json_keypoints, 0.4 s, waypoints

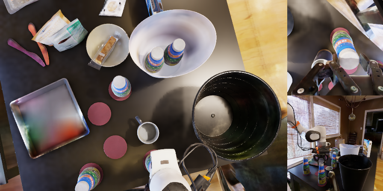R 349 -101 207, 0 0 -100, -77 64 0, 49. Camera 519 -25 1153, 8 -3 -100, -2 -100 3
{"arm": {"points": [348.7, -101.3, 326.6, 375.8, -123.2, 206.6, 322.7, -78.8, 206.5]}}

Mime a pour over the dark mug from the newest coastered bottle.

{"arm": {"points": [349.9, -101.9, 327.6, 390.3, -135.5, 207.8, 310.7, -67.7, 207.5]}}
